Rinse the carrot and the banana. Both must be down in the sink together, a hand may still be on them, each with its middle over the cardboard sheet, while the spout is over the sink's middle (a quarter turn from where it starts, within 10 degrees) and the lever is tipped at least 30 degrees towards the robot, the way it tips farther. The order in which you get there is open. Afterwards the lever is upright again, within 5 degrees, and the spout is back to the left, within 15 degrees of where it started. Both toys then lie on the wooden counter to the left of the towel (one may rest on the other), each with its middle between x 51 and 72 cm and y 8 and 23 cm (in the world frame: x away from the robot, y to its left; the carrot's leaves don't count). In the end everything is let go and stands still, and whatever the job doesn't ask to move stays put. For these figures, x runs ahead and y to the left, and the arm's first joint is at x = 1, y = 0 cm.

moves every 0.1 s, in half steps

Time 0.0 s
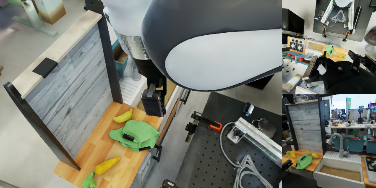C554 R514598325523597510480514403084e610500286

R488522499501492503500
R475542498499486504500
R453584495499472512500
R436614495500462514500
R426640496500452517493
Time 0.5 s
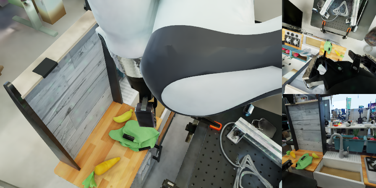C554 R507609324515598511491513401083e605501288

R421652495500448517493
R417656494500446517491
R414656495500444517500
R411654493499444519494
R409654492499442519500
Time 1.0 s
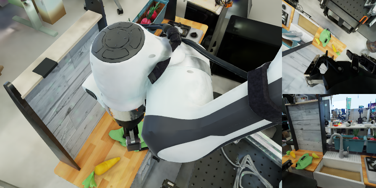C554 R493638322499599513522513403072e588505296

R410656494498442521494
R410658497500440522500
R408660503499448519500
R406662507500458514500
R408654508500472510500
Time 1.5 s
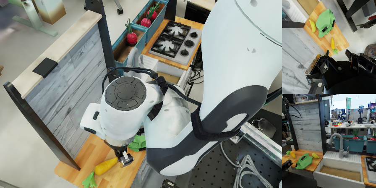C554 R480667320484598509548516414067e566519306

R411648507501482506500
R419626505502490504500
R428608507502492504500
R441580508504494505500
R452558511504496505500
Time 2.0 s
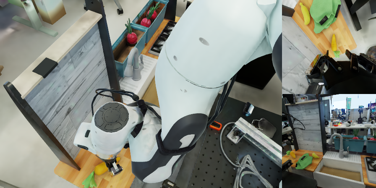C554 R471688319483598507553515416067e550536309

R463532511505498503500
R472514510
R477502509
R482498509
R487498508
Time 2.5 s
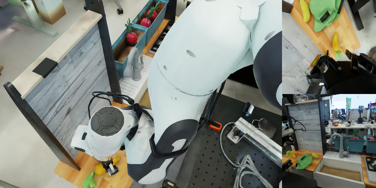C554 R468691320482598508553517417067e547540309

R490500508
R495502504
R497502501
hold
hold
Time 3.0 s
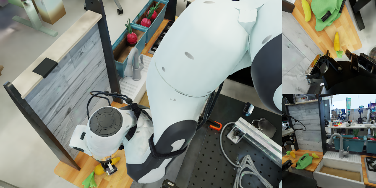C554 R467691321482598509553518417067e546541308

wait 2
R497526501500496500500
R493552503500492500500
R492578502500492500500
R492596502500494500500
R490594500
R490584500
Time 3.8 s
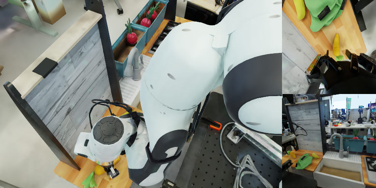C554 R467704321482598509556517419067e542550309

R487564501
R486550503
R488530504
R489514502
R492504502
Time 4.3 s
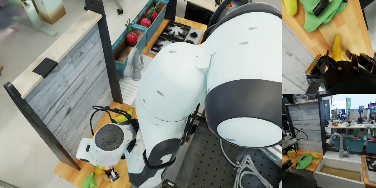C554 R466712321482598509556517419067e539558308

R494498501
R496498502501500503460
R497498501502500501460
R500500500500500500460
R501500498500500500460
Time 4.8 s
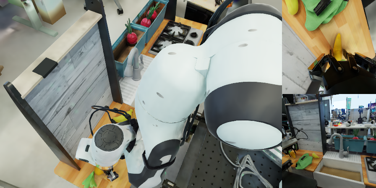C554 R465712321481598509557518420041e539558308

R501500498500500500460
R500500500500500500463
R500500500500500500472
R500500500500500500473
R500500500500500500473
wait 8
R500474500
R500448500
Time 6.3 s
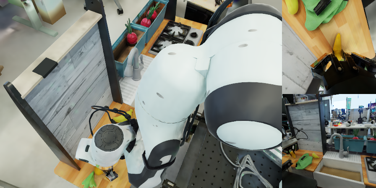C554 R465712321481598509557519420027e539557308

R508416498
R519386496
R548374508497512498490
R574370523496524495490
R597398549493544496490
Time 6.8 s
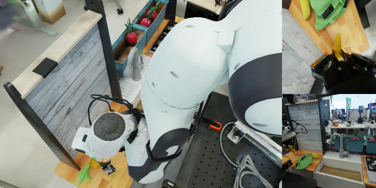C554 R465696324478597511550521416027e544546308

R610426570492560494490
R616454586491570496490
R612472591491574499490
R606478593490576500490
R600480592491578503490
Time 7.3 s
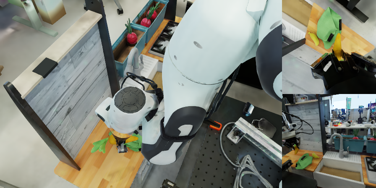C554 R482691342484597516509517402027e550537310

R595480591491578503490
R595480591491578503490
R591480591489576505490
R588480591491576506490
R585482592491576506490
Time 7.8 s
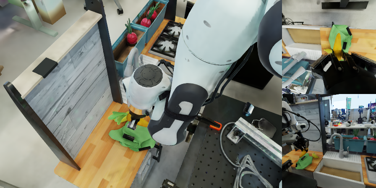C554 R497690363490598519460513409027e553535316

R581484591489578505490
R576486590489578505490
R573488593488578504490
R569490598489576502490
R563492603487576501490
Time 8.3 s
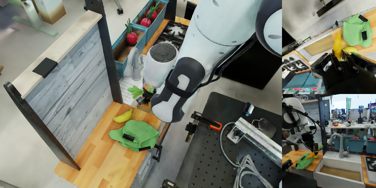C554 R510689383494598520420508440027e558536324

R556496606486576503490
R550502609486578503490
R545510612488578504490
R542516613488578504490
R536522611486576503490
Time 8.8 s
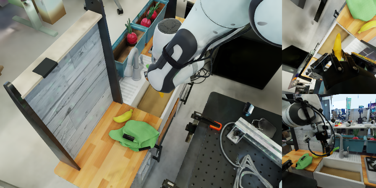C554 R520687406500598518401502485027e560539331

R534526610485576504490
R528536601487576505490
R524546593487576505490
R519570576488558504490
R512590564489542502490
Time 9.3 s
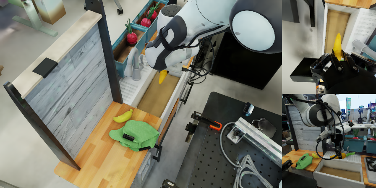C554 R527692425503599513404499529027e560549339

R504614544490524500490
R501632530490512500490
R495640514492506502490
R491642506492504502490
R488626504492504504490
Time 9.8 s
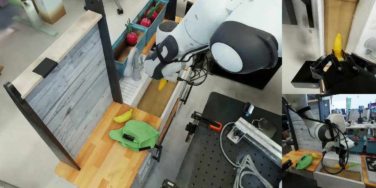C554 R529714429506599511406502535027e558568345

R486610507494504506490
R487588508496504507490
R489572509496504507490
R489560509496504507490
R490554508496504507490
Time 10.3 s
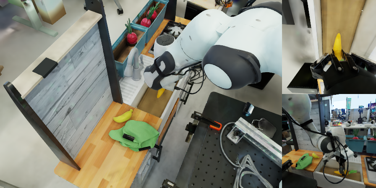C554 R528728429506599511407502535027e558582347

R492546504496504507490
R493540503496504507490
R494530501494504506490
R494520501494504506490
R496512499494504506527
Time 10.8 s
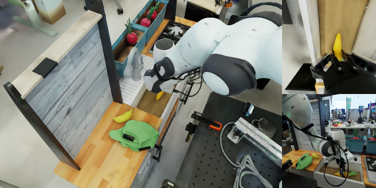C554 R527733430506599512406502535027e559588347

R497510498494504506527
R498510496494504506527
R501508496494504506520
R502506497495502504511
hold
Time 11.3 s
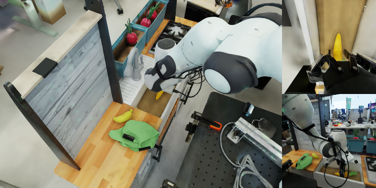C554 R527734430503599510408499538054e561589349

R499500497
R498498496
R498498496
R501498496
hold
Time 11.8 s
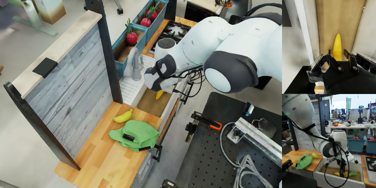C554 R527734430503600509407499537053e561588349

hold
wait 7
R501472498
R501446498
R501416498
R502392497
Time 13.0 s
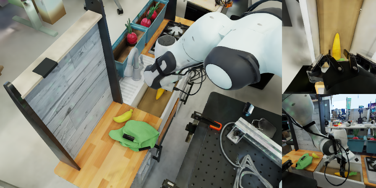C554 R526729430503600509407499537053e561584349

R506362494
R512342489
R515324478
R516314470
R508338450496486495500
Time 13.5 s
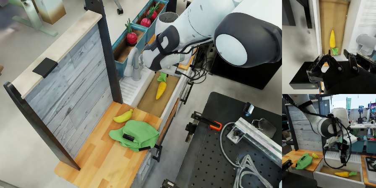C554 R525703432502599510407498536053e560562345

R502366433497472493500
R498410424500452493500
R500444425501438491500
R495468429503428492500
R489478434505424496500
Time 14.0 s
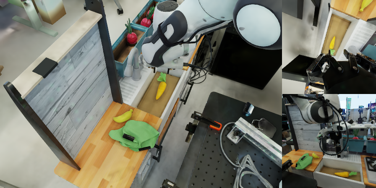C554 R522689420503600509400502504053e562546339

R481482436507422497500
R474484434506422499500
R472482435506420499500
R471482437506420499500
R471482439504420501500
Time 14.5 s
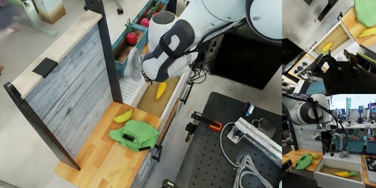C554 R517689408501599510409505460053e563541336

R471482439504422501500
R471482439506422502500
R470482441506422502500
R468482440506420502500
R467482442504420501500
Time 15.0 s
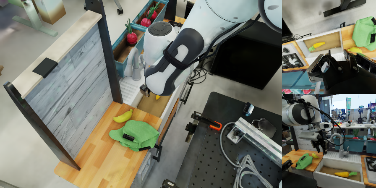C554 R511689393498599510444507418053e564538335

R465484445504422501500
R462484450505422503500
R458488455505422503500
R456490458505422503500
R450494464505422503500
